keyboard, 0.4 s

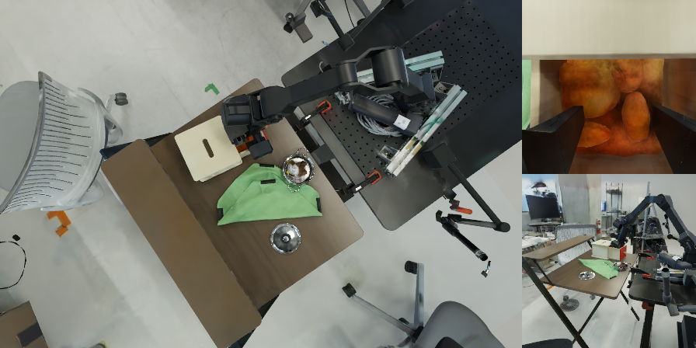R -54 919 160, -34 93 -17, -42 1 91, 58. Camera 985, 0 100 4, 100 0 0

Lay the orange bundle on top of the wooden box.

> x29
